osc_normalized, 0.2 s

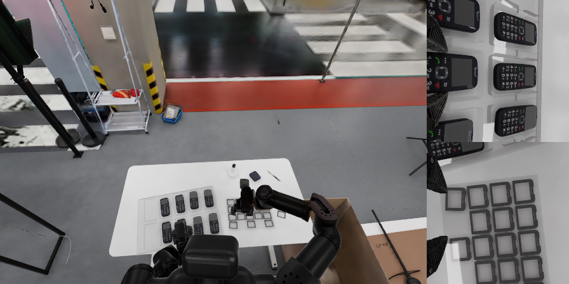R 394 -177 109, 4 0 -100, -9 -100 -1, 60. L 363 164 14, 70 15 -70, 22 -98 1, 54. Camera -55 1 1279, 65 -2 -76, -3 -100 1

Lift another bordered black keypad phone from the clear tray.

[0.000, 0.000, 0.000, 0.000, 0.000, 0.000, -0.29, 0.003, 0.001, 0.018, -0.008, 0.007, 0.001, 0.38]
